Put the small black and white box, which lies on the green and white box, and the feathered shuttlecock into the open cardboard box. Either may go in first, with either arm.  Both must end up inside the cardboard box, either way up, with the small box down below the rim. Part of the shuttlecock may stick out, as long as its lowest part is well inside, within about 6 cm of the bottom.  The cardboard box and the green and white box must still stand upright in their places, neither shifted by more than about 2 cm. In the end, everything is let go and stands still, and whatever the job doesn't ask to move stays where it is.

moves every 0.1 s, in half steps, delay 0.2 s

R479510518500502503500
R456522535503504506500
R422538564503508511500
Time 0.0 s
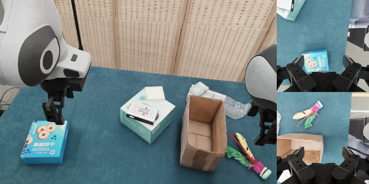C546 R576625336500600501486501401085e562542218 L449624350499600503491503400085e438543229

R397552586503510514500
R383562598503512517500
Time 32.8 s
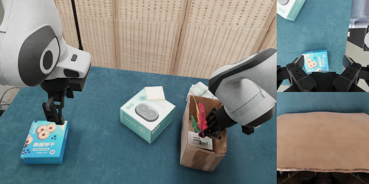C546 R561679370459591509480500402016e568540285 L449624350499600503491503400085e438543229

R499496496
R499496496
R499496496
R499496496
R499498496
R499498496
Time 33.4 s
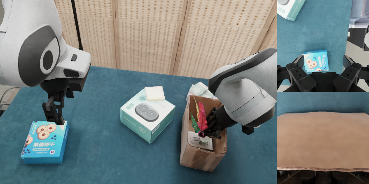C546 R561679370459591509480500402016e568540284 L449624350499600503491503400085e438543229

R499500496
hold
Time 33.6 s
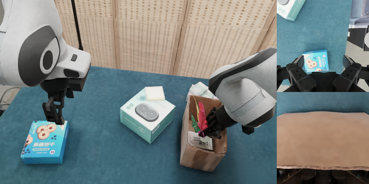C546 R561679370459591509480501402016e568540284 L449624350499600503491503400085e438543229

hold
hold
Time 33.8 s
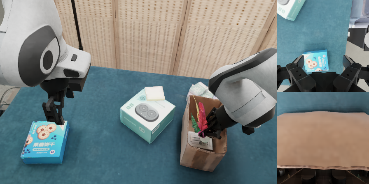C546 R561679369459591509480500402016e568540284 L449624350499600503491503400085e438543229

R500500500497500500540
R500500500499500501540
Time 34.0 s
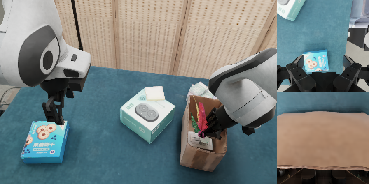C546 R561679369459591509480500402016e568540284 L449624350499600503491503400085e438543229

R500500500499500501540
R500500500499500501537
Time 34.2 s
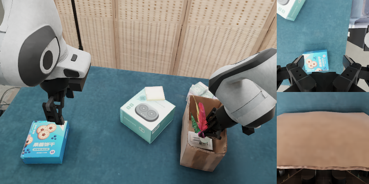C546 R561679369459591509480500402025e568540284 L449624350499600503491503400085e438543229

R500500500499500501529
R499500501500500500521
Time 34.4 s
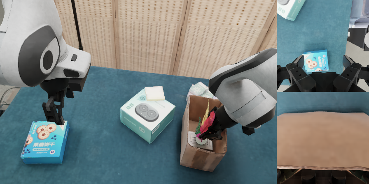C546 R561679369459591509480500402041e568540284 L449624350499600503491503400085e438543229

R499500501499500499513
hold
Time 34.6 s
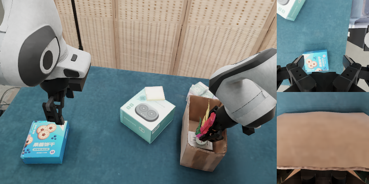C546 R561679369459591509480500402058e568540284 L449624350499600503491503400085e438543229

hold
hold
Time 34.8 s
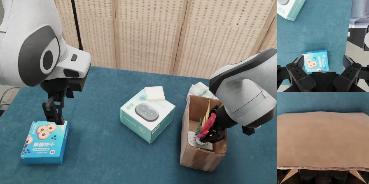C546 R561679369459591509480500402062e568540284 L449624350499600503491503400085e438543229

hold
hold
hold
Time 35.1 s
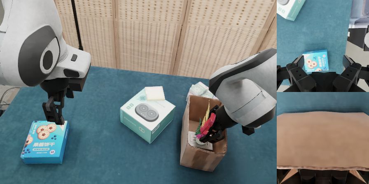C546 R561679369459591509480500402062e568540284 L449624350499600503491503400085e438543229

hold
hold
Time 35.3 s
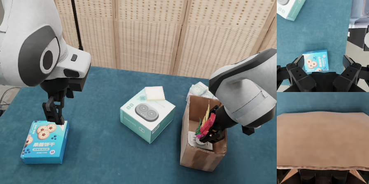C546 R561679369459591508480500402062e568540284 L449624350499600503491503400085e438543229

R500476500
R500450500
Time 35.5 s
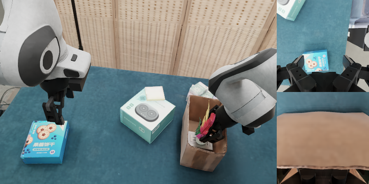C546 R561679369459591508480500402062e568540284 L449624350499600503491503400085e438543229

R503414500
R507386499
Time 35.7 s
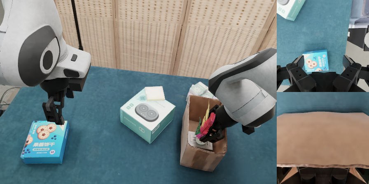C546 R561678369460591508480499402062e568539282 L449624350499600503491503400085e438543229

R518366493
R527356487
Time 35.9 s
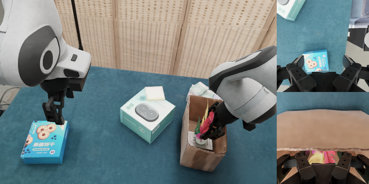C546 R560671370460591507480499402062e568538278 L449624350499600503491503400085e438543229

R537356483
R542360483
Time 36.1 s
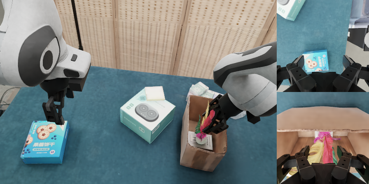C546 R561661370460591507480499402062e569536271 L449624350499600503491503400085e438543229

R545364483
R548368483
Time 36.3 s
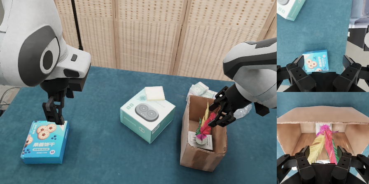C546 R564650370460591508480500402062e569535263 L449624350499600503491503400085e438543229

R535410487
R523450491
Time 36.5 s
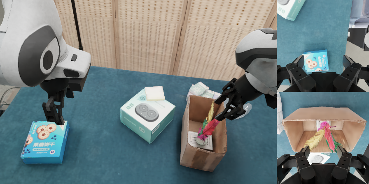C546 R567640369460591508480500402062e569534257 L449624350499600503491503400085e438543229

R510486496
R503506497
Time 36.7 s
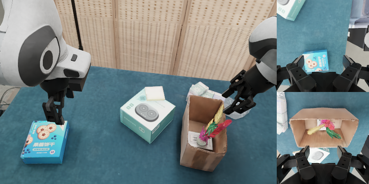C546 R570633368460591509479501402062e569534253 L449624350499600503491503400085e438543229

R503508500
R504508501
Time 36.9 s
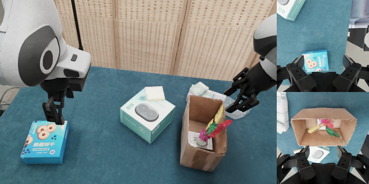C546 R570633367459591509479500402062e569534252 L449624350499600503491503400085e438543229

R504504501
hold
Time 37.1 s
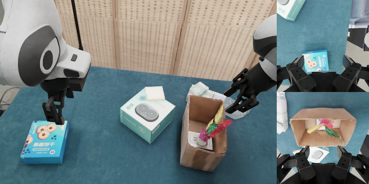C546 R570633367459591508479500402062e569534253 L449624350499600503491503400085e438543229

hold
R500498503
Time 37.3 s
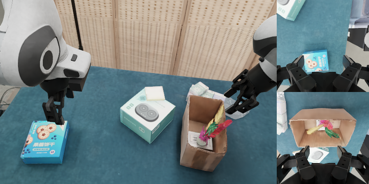C546 R570634367459591508479499402062e570534253 L449624350499600503491503400085e438543229

R500498503
hold
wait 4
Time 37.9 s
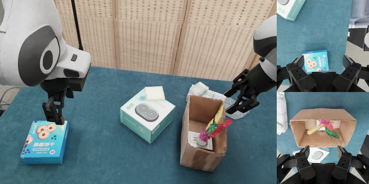C546 R570634367459591508479500402062e570534253 L449624350499600503491503400085e438543229

hold
hold
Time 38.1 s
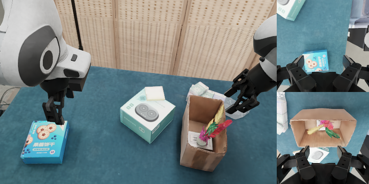C546 R570634367459591508480500402062e570534253 L449624350499600503491503400085e438543229

hold
hold
